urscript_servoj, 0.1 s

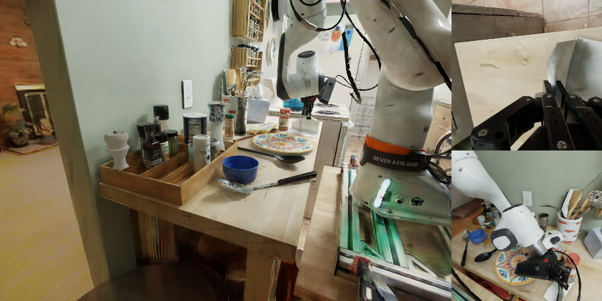R joints 0 33 -51 -139 34 185 -71, 535 260 92, 59 -6 -81, -80 8 -59, 9. Camera -645 124 305, 84 43 -34, 46 -89 3
servoj([0.0070, 0.5699, -0.8949, -2.4293, 0.6014, 3.2343, -1.2417])
rq_move(229)

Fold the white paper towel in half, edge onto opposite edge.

servoj([0.2121, 0.7537, -0.9056, -2.5402, 0.7654, 3.4737, -1.0911])
rq_move(255)
